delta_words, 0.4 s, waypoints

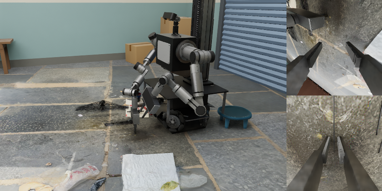R -62 920 1720, 1 100 -4, -19 4 98, 14. L -8 682 1525, -41 84 36, 31 50 -81, 46. Camera 937, 0 34 94, 100 0 0

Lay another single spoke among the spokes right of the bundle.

R left 11 down 5 tipaway 0 open 1 L right 1 away 1 tipaway 0 open 1
